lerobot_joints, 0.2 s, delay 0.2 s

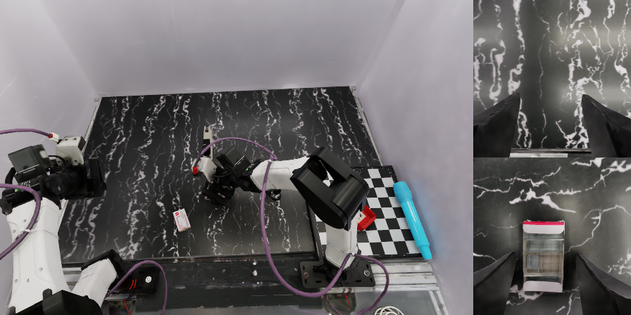R joints 47 109 58 0 -22 -22, 264 42 19, 14 68 -72, 97 -22 -2, 58. L joints 26 53 50 -48 16 19, 224 373 177, 66 1 -75, 2 -100 1, 62. Camera -129 -37 835, 55 0 -84, -3 -100 -2
{"right_j1.pos": 46.7, "right_j2.pos": 109.1, "right_j3.pos": 57.9, "right_j4.pos": 0.5, "right_j5.pos": -21.7, "right_j6.pos": -21.9, "right_grip.pos": 63, "left_j1.pos": 26.5, "left_j2.pos": 53.4, "left_j3.pos": 50.1, "left_j4.pos": -48.4, "left_j5.pos": 16.3, "left_j6.pos": 18.8, "left_grip.pos": 67}

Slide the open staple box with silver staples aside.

{"right_j1.pos": 46.7, "right_j2.pos": 109.1, "right_j3.pos": 57.9, "right_j4.pos": 0.5, "right_j5.pos": -21.5, "right_j6.pos": -21.9, "right_grip.pos": 57, "left_j1.pos": 26.5, "left_j2.pos": 53.4, "left_j3.pos": 50.1, "left_j4.pos": -48.4, "left_j5.pos": 16.3, "left_j6.pos": 18.8, "left_grip.pos": 67}
